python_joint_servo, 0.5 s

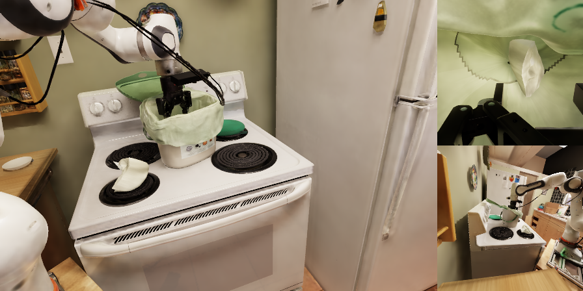R joints 13 13 6 -100 -2 113 -69, 589 199 153, -3 -3 -100, -100 3 3, 74. Camera 17 -455 438, 70 58 -42, 60 -79 -9
arm.servo_j([0.230, 0.232, 0.113, -1.738, -0.036, 1.971, -1.199])
arm.gripper.move(0.074)

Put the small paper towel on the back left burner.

arm.servo_j([0.237, 0.286, 0.107, -1.830, -0.078, 2.130, -1.192])
